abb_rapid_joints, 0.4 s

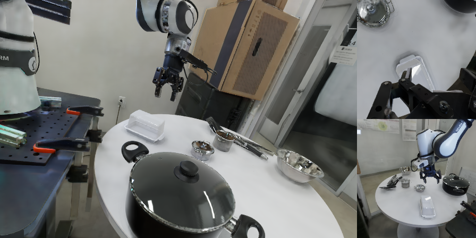R joints -7 16 31 -138 -35 137 -72, 423 150 192, -3 -30 -95, -81 -55 20, 82. Camera 270 -510 397, 30 88 -36, 94 -21 28
MoveAbsJ [-7.0,16.2,30.8,-137.6,-35.3,137.2,-72.2], vmax, fine, tool0;
g_MoveTo 81.9;

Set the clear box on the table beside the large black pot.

MoveAbsJ [-10.2,29.0,34.5,-136.6,-41.5,148.1,-89.3], vmax, fine, tool0;
